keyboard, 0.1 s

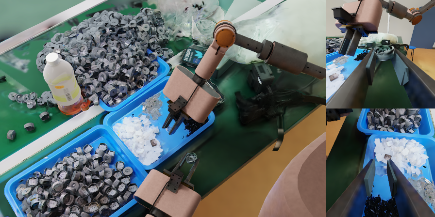R 19 906 530, -46 78 -43, -70 -2 72, 19. L 71 894 422, 51 0 86, 86 0 -51, 25. Camera 988, 0 84 55, 100 0 0

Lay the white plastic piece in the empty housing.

R> d4 r11 s8 q6 x19 L> x25
